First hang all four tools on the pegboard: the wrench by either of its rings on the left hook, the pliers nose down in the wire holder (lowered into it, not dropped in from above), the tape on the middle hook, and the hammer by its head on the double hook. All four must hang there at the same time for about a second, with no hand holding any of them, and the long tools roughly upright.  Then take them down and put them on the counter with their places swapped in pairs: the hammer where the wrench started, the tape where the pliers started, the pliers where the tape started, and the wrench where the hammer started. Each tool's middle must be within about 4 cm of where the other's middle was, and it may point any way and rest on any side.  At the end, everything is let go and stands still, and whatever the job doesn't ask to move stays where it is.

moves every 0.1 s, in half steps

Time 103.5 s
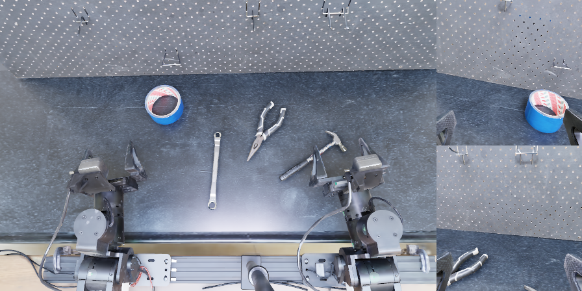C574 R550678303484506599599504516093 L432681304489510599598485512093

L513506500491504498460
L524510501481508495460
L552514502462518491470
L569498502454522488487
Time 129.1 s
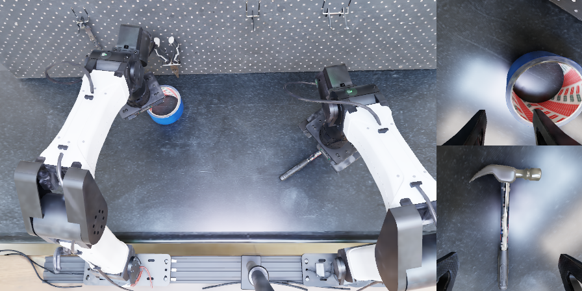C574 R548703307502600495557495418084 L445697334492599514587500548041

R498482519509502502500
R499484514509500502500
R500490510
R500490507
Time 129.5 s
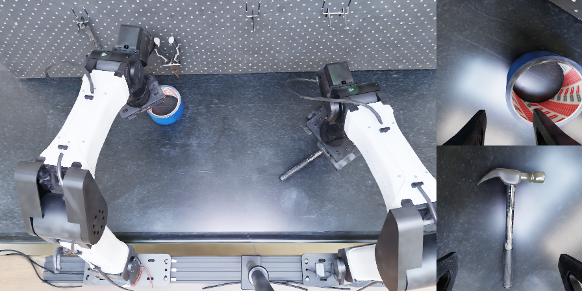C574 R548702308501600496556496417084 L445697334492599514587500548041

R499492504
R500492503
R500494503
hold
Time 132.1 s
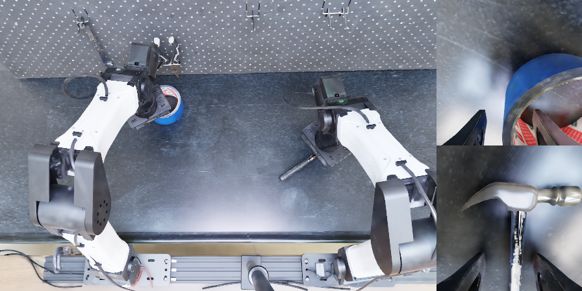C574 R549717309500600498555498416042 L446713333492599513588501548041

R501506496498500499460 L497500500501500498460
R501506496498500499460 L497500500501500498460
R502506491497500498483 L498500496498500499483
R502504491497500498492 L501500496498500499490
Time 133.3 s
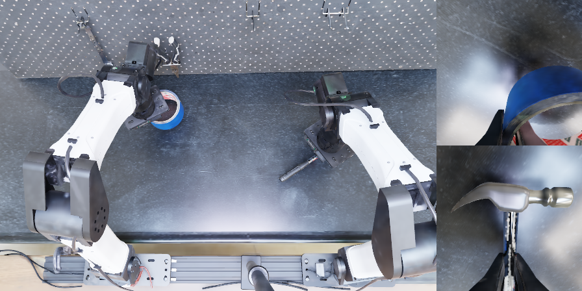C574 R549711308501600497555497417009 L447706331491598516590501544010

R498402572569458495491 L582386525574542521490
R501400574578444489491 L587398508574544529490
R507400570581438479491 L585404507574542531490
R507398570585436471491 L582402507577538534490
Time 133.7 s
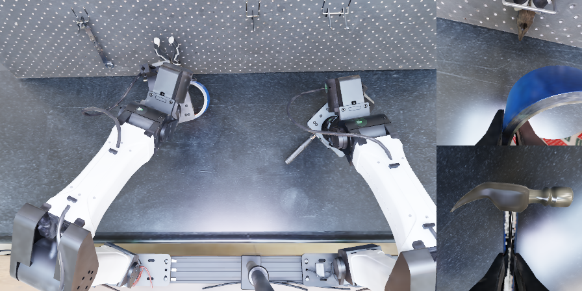C574 R548698321498591540573529438009 L464693335493582557598496518010

R507396570586440460491 L570404511573528530490
R506396568585444451491 L560410510565518527490
R508396566585454441491 L560408513569512522490
R507396563586462437491 L569404515577512518490
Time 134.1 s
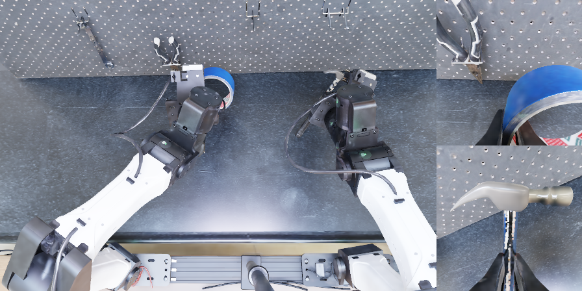C574 R548684335497560580590536477009 L479681339498551586600499502010

R508398559580472435491 L575400514576508515490
R510404553574480436491 L575406514570502513490
R508418546562490442491 L568432514554496511490
R505442539550494448491 L559456512542494512490
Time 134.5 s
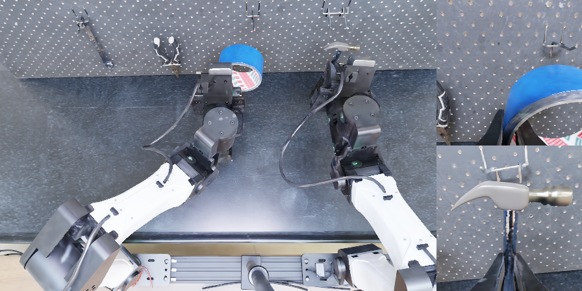C574 R548670345499520598599516498009 L493666343503512599600497498010

R505458526534498458491 L544466508528494509490
R503462520524500468491 L535466507521494506490
R504466511516502479491 L526460502514496501490
R505466506512502487491 L522456501512498497490
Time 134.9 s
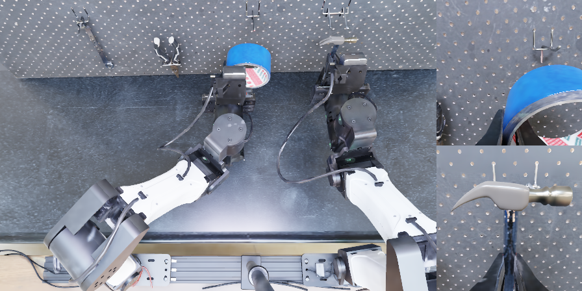C574 R548669347499510599600503501009 L496667344500504600600504500010

R505468504512502491491 L518456499510500493490
R505466504512502494491 L518458499509500492490
R503470502509502494491 L520460500509502492490
R504470501508502496491 L520458500509502492490
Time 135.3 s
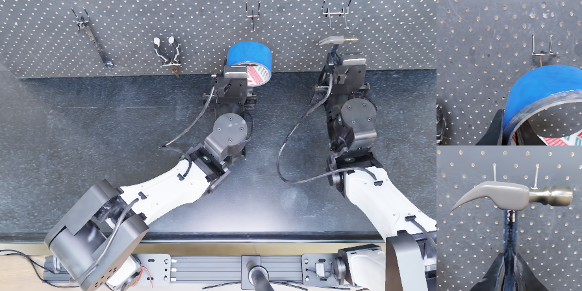C574 R548669348499509600600501501009 L497665344500502600600503500010

R504470501508502496491 L516468499508502493490
R503470502508502499491 L508480499504500495490
R502470501507500500491 L503490500
R500472503507500500491 L501494498
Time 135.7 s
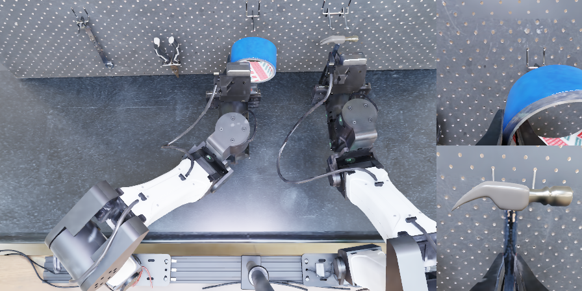C574 R549668347500508600600499500009 L498661344500500600600501500010

R500476503506500502491 L500498500
R498484503
R498488503
R498492503
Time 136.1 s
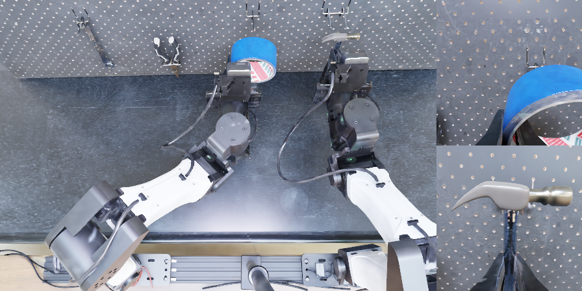C574 R549666348500506600600499500009 L498662344500500600600501500010

R499496502
hold
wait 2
R499502514 L501498516
R501502528 L500496533
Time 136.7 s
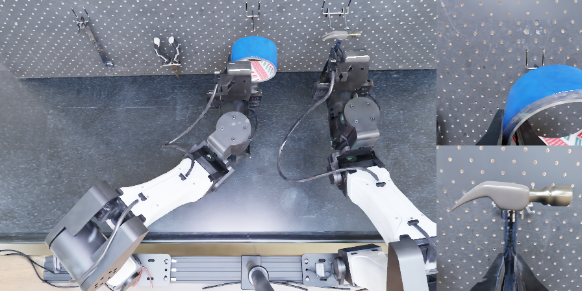C574 R549664349500504600600500500009 L499660345500500600600501500010

R504508551 L502498557
R506520562 L499510577
R503526562 L497520580
R500526556496498499491 L500522573
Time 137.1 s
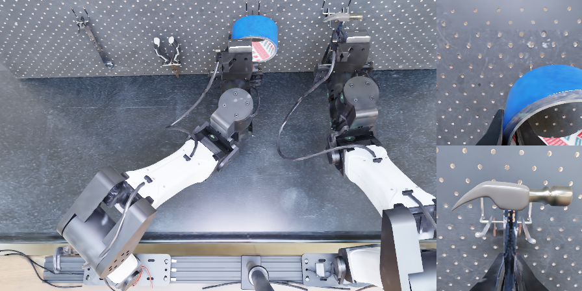C574 R550664358502504600600500498009 L499659355498499600600500502010

R498532539 L501530551
R499538524 L501536536
R499544514 L499542524
R500544510 L498538519
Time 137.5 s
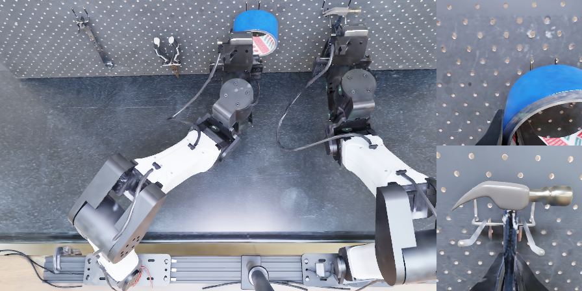C574 R551666362503503600600500497009 L499663360499500600600501501010

R498538506496496499491 L496528515
R498532503494498501491 L493520512
R496530502493496500491 L493516510
R497530500493498500491 L493516510
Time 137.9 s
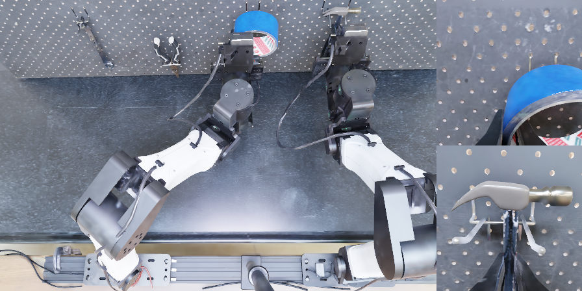C574 R551667363503502600600500497009 L500664360500500600600501500010

R497530500493498500491 L493516510
R497532500493498500491 L493516510
R496528499493498500491 L494516508
R497520498 L496512505
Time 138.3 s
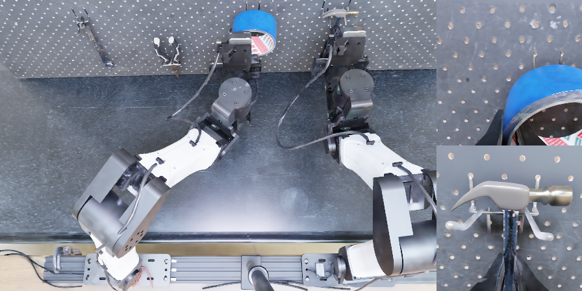C574 R551669363502504600600500498009 L499665361500500600600500500010

R498512496 L499510502
R498512496 L499508502
R500512497 L497508500
R500512497 L498508499
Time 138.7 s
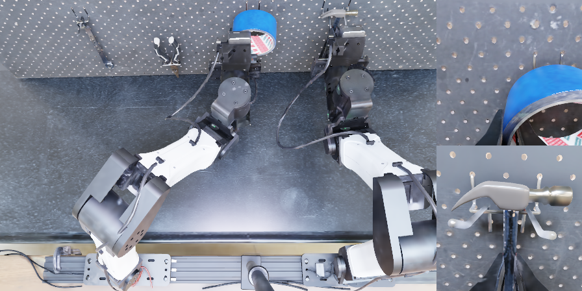C574 R551670363502505600600500498009 L499665362500500600600500500010

R500510497 L498508499
R500506497 L498508499
L498508499
L498508499
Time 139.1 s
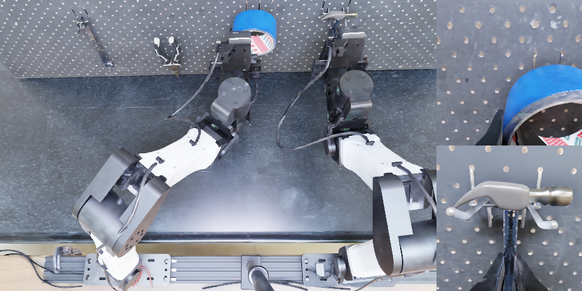C574 R551671363502506600600500498009 L499665362500500600600500500010

L498508499
L498508499
L498506499
L498506499
L498506499
L498506499
L498506499
L498506499
L498506499
R500498500500500500533 L498506499499500502540
R501498498500500500533 L498506499499500502540
R500498487500500500521 L501502486500500500540
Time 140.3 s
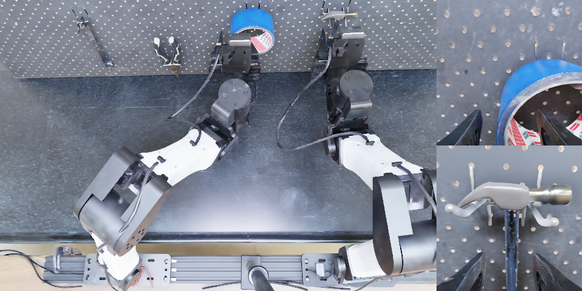C574 R551671363502506600600500498041 L499667361500502600600501500053

R499498474 L501490473504500498540
R498494450 L501484446504500498532
R496486436 L501472426505500496512
R478482440 L494466422506500495500
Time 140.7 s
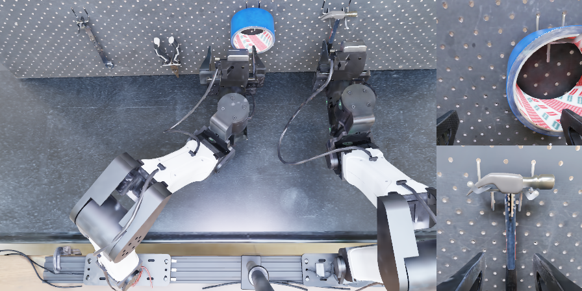C574 R550671355501506600600500499041 L497672354500504600600504500088

R462482451500500500500 L481464435508500493500
R435484466493502500500 L449472464506498492500
R420480477490504500500 L432480481504500491500
R411468485494506501500 L408492495504500491500
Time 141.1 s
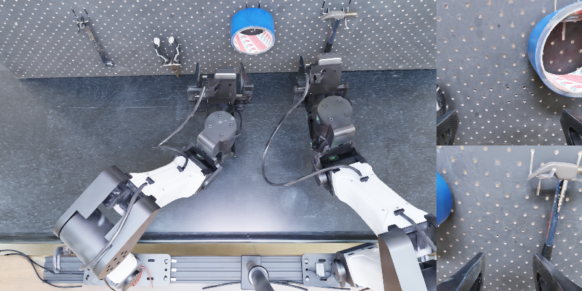C574 R536672348496515599600498504041 L488676348498507600600505502088

R412446493500508503500 L392500506503502490500
R424438500502512504500 L398504508503506490500
R436440502502512504500 L410502507504510488500
R455450519504512505500 L432496511504512488500
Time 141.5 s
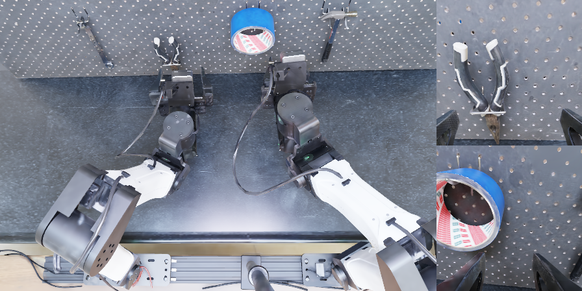C574 R521667346496519598600497505041 L467684349494511599600505506088

R469464534505512504500 L447490517504512491500
R484484551503510502500 L474478531507512490500
R490498556500506500500 L492476544509512492500
R496498558 L507478553509512492500
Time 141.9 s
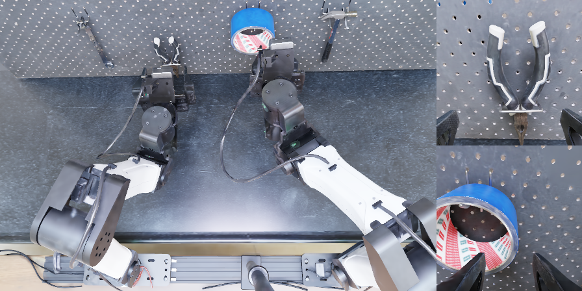C574 R517666352499519598600498502041 L459688353496514599600503504088

R500494560 L515470567510510493500
R498492552 L518460559513508492500
R496490542 L516458548512506494500
R494486528 L514464531511504496500
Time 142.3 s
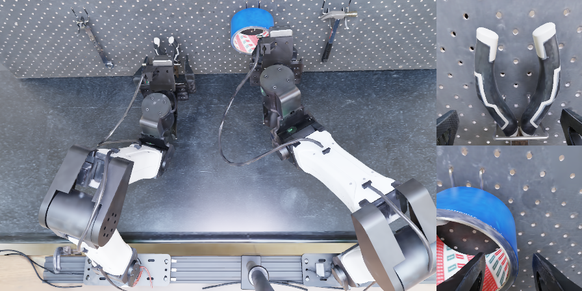C574 R518668359500520598600498500041 L459688360498514599600502502088

R497484520 L510464523511504496500
R498482516 L509464517511504496500
R498482516506500502500 L509460517511502496500
R498482516506500502500 L509460517511502496500
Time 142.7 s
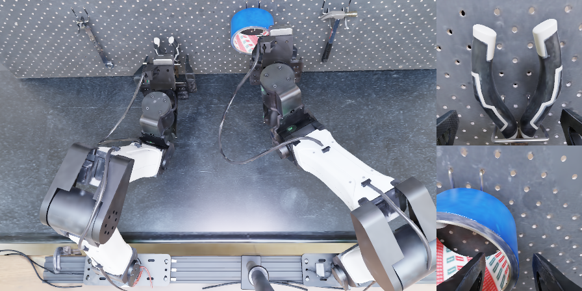C574 R518667359500519598600498501041 L459688361498513599600502501088

R498484516 L509458517511502496500
R499490512 L509468512508502496500
R498494506 L506478505505502496500
R499496502 L503484502
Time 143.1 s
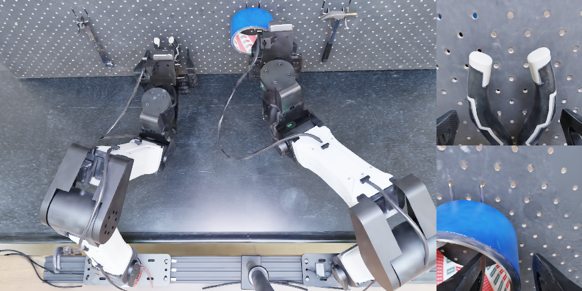C574 R518666361500518598600499500041 L460685362499511599600501501088

L502486501
L502488501
L500490500
L500490500
L500492500
L500492500
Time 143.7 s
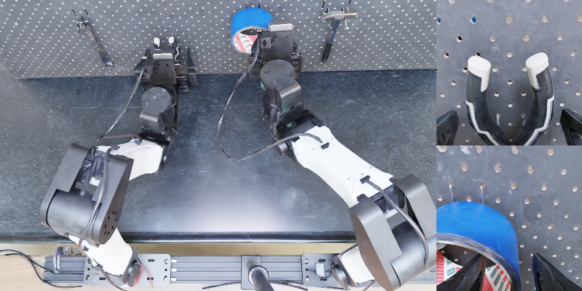C574 R518666361500517598600499500041 L461684363500510600600500500088

L498494499
L500494500
L500498500
hold
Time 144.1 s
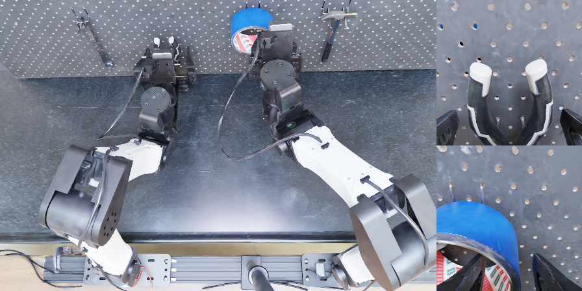C574 R518666361500517598600499500041 L461683363500509600600500500088

hold
hold
R500500500500500500460 L500502500500500500460
R500500500500500500460 L500502500500500500460
R500500500500500500484 L498502499500500500460
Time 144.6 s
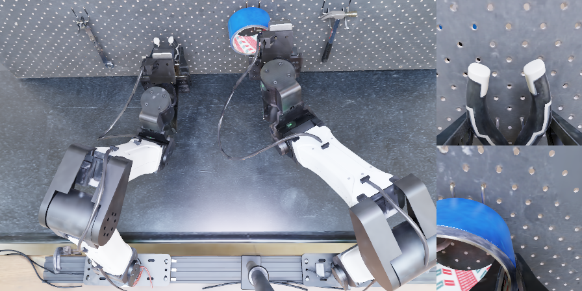C574 R517666361499517599600499501009 L461683363500509600600500500059

R500500500500500500491 L498502499500500500460
R500500500500500500491 L498502499500500500460
R500500500500500500491 L498502499500500500460
R500484497 L499486502
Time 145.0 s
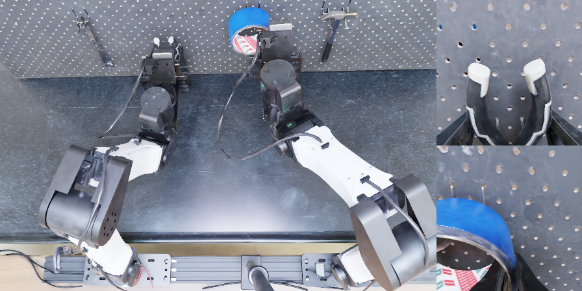C574 R517666361499517598600499501009 L461683363500509600600500500059

R501466496 L498472503
R501456473 L498444506
R500450450 L498416509
R503448417505502504491 L499374512510498497490
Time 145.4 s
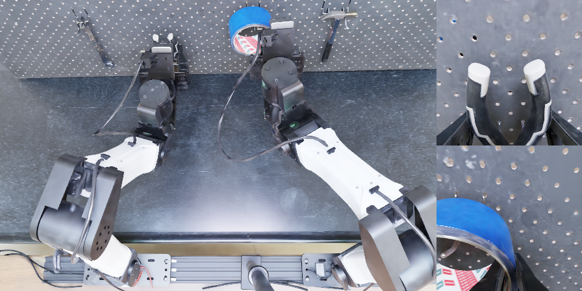C574 R518661357499518598600498501009 L461679363500515599600501500059

R504466390 L500350513512500497490
R509498396 L500340513515500497490
R514516415497506500491 L499346512512500497490
R520542435475504496491 L499374494510500497490
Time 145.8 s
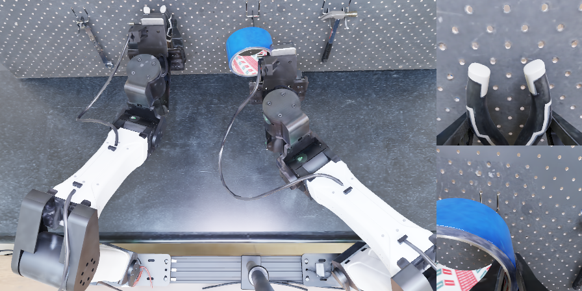C574 R517659343498520598600496503009 L461658365500514599600501500059

R519556442456500494491 L500394477510500497490
R520568445438498503491 L500428447508500499490
R510562447429498511491 L503452424508500499490
R505558451422506523491 L504482422504500501490
